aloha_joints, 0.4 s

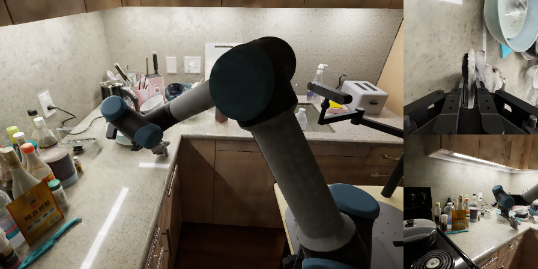R joints -182 -55 90 -142 -122 -32, 721 -25 285, 23 -55 -80, 34 -73 59, 13. Camera 102 535 808, 44 -73 -52, -85 -52 0
[-3.179, -0.967, 1.569, -2.475, -2.135, -0.554, 0.15]

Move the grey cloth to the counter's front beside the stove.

[-3.053, -1.118, 1.587, -2.206, -2.002, -0.390, 0.00]
